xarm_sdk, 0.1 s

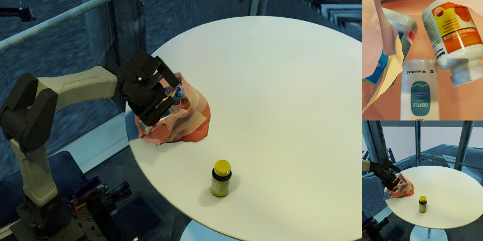R 383 69 69, 56 7 -82, -7 -99 -14, 61. Camera -128 -673 1093, 42 50 -76, 77 -64 1
arm.set_servo_cartesian([382.6, 68.9, 68.7, -170.5, -33.3, -9.4])
arm.set_gripper_position(703)

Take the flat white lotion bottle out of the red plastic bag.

arm.set_servo_cartesian([393.9, 71.8, 53.3, -170.5, -33.2, -8.5])
arm.set_gripper_position(704)
